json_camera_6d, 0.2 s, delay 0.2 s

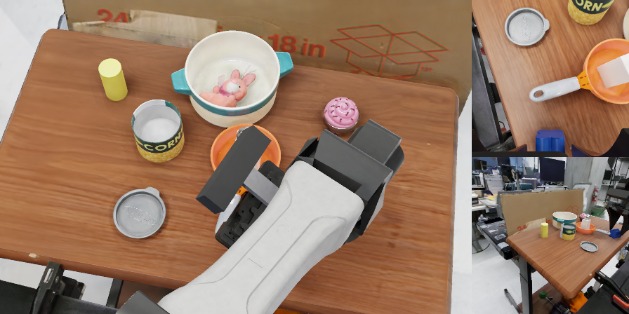R 52 112 800, -40 18 90, 52 -76 39, 56. Camera 798, 0 -46 -89
{"arm": {"position": [0.052, 0.112, 0.800], "rotation": [-0.754, -0.623, -0.208, 0.521, -0.761, 0.388], "gripper": 0.056}}

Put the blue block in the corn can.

{"arm": {"position": [0.053, 0.111, 0.800], "rotation": [-0.756, -0.620, -0.209, 0.520, -0.764, 0.383], "gripper": 0.051}}
